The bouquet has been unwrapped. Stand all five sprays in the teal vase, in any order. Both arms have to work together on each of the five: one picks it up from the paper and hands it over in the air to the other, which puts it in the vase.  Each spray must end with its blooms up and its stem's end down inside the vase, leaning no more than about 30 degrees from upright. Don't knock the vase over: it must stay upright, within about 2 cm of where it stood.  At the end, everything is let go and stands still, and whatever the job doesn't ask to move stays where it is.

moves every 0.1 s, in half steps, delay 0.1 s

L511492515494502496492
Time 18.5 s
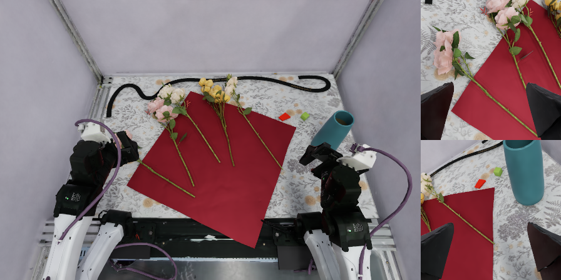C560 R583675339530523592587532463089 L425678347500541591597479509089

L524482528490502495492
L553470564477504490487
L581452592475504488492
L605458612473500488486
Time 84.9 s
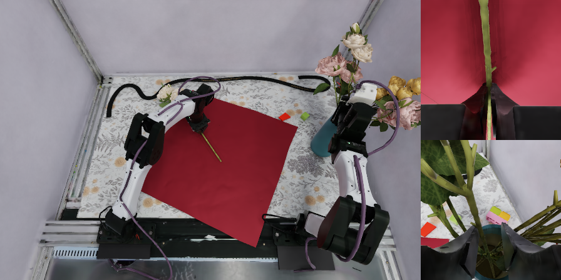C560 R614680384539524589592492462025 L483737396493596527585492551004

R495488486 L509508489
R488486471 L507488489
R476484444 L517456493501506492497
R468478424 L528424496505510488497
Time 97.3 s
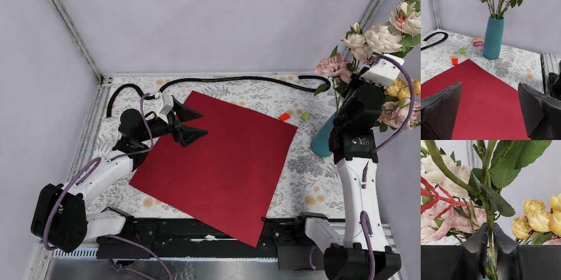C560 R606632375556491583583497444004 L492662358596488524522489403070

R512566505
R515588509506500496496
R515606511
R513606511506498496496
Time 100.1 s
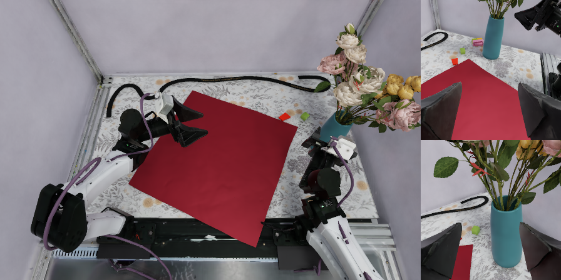C560 R590668352551481584586506450069 L492662358596488524522489403070

R517532485479516492500
R511526491483510493500
R508522493485506493500
R504522496485504493500
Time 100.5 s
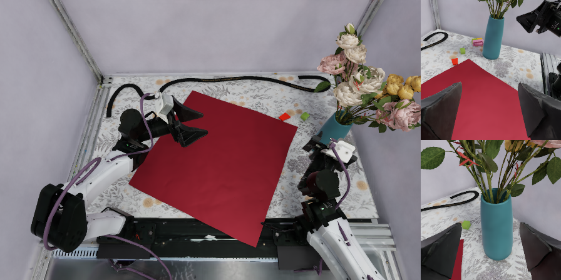C560 R592671349555484582583503444070 L492662358596488524522489403070

R504518498488504495500
R502512498492502497500
R500506500
hold
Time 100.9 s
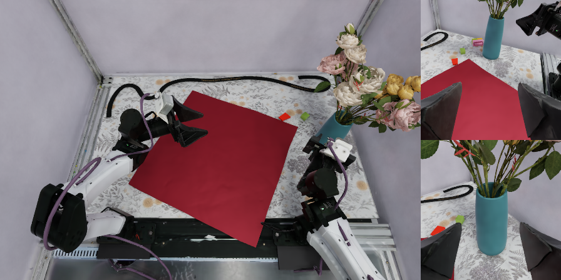C560 R592673349557488582582498443070 L492662358596488524522489403070

hold
hold
hold
hold
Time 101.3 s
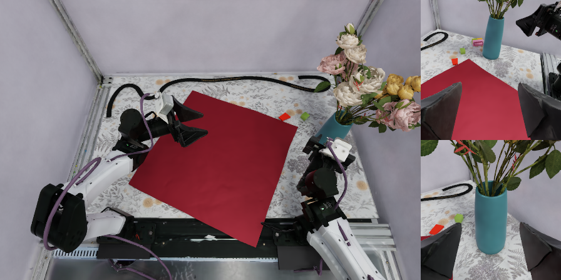C560 R592674349557488582582497443070 L492662358596488524522489403070

hold
hold
hold
hold
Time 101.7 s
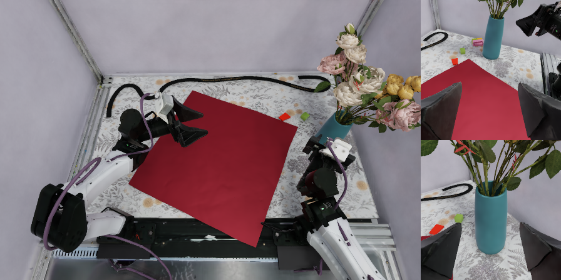C560 R592674349557488582582497443070 L492662358596488524522489403070

hold
hold
hold
R500496500
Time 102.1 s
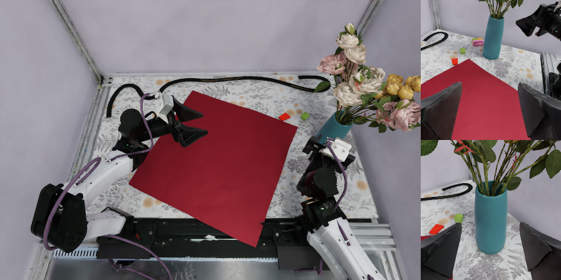C560 R592674349557488582582497443070 L492662358596488524522489403070

R500496500
R500496500
R500496500
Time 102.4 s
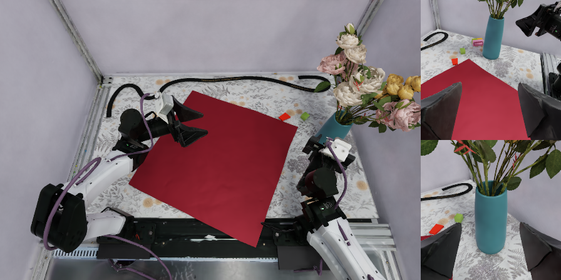C560 R592674349557488582582497443070 L492662358596488524522489403070

R500496500
R500496500
R500496500
R500496500
R500496500
done
